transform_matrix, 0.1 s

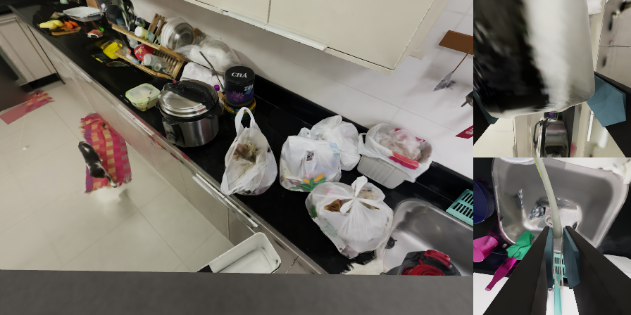R 252 -758 471, -1 -1 -100, 51 86 -1, 9. L 204 63 360, 54 -84 0, 0 0 -100, 73. Base. Camera 70 -1 1006, 64 -1 -77, 1 -100 1
right matrix: -0.858 0.514 -0.007 0.252 0.514 0.858 -0.008 -0.758 0.002 -0.010 -1.000 0.471; gripper: 0.009
left matrix: -0.842 0.004 0.540 0.204 -0.540 0.000 -0.842 0.063 -0.004 -1.000 0.002 0.360; gripper: 0.073
base: 0.000 0.000 0.000

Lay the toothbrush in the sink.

right matrix: -0.858 0.513 -0.007 0.252 0.513 0.858 -0.009 -0.758 0.002 -0.011 -1.000 0.458; gripper: 0.004
left matrix: -0.842 0.004 0.540 0.204 -0.540 0.000 -0.842 0.064 -0.004 -1.000 0.002 0.346; gripper: 0.061
